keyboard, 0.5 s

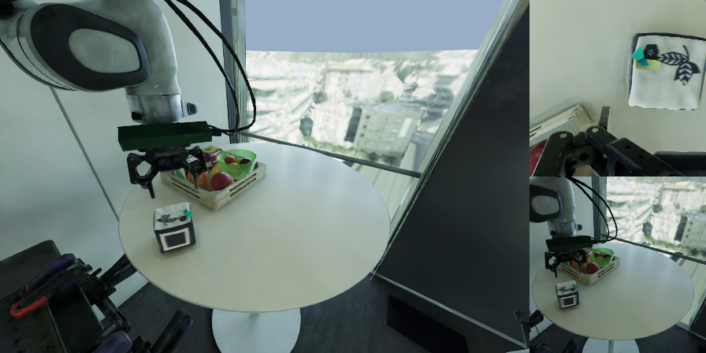R -205 256 357, -1 100 -3, -88 -3 -48, 88. Camera 377, 2 50 87, 100 -3 0

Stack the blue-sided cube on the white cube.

> a4 f4 s21 e2 x1
